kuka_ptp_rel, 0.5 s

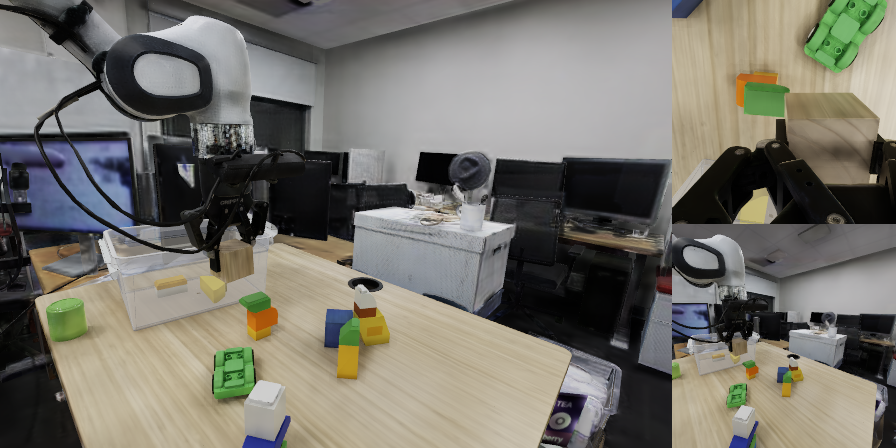R joints 3 -11 -22 -141 -2 134 -101, 447 -150 166, 5 1 -100, -99 10 -5, 52. Camera 135 -585 356, 79 57 -23, 59 -80 5

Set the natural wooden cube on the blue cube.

PTP_REL {A1 -5.78, A2 21.54, A3 0.36, A4 23.24, A5 10.63, A6 -3.97, A7 -7.14}
GRIP(12.1)
